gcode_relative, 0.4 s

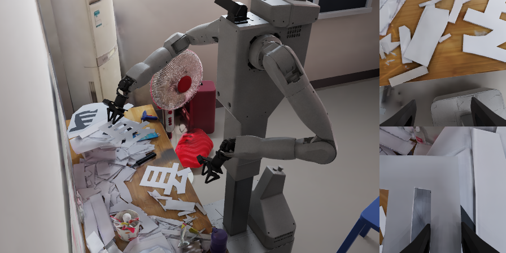R 643 -329 293, 56 32 -77, 49 -87 0, 32. L 285 125 137, 53 -10 -84, -19 -98 0, 58. Base. Head 0 60. Camera 899 1389 1411, -32 -76 -56, -92 39 0

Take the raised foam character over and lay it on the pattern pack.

T1 G91 G1 X18.5 Y-41.2 Z0.0 A0.4 B0.1 C-0.1 S26.4
T2 G91 G1 X-0.9 Y-0.2 Z-0.4 A0.0 B0.1 C-0.1 S58.6
